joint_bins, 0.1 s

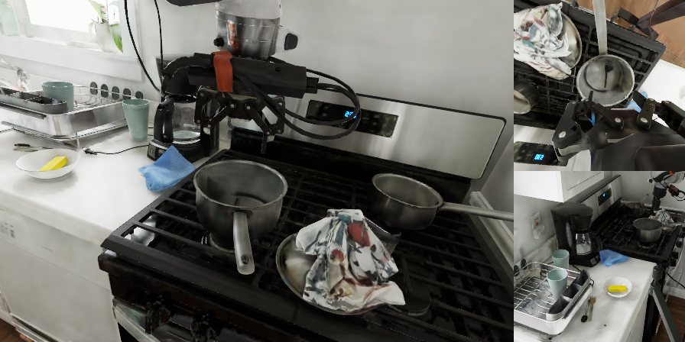R joints -14 7 -20 -108 13 119 -66, 529 -316 215, 15 8 -99, -44 90 0, 88. Camera 134 -545 408, 80 38 -46, 47 -87 11

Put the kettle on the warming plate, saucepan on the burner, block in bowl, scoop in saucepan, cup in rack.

done
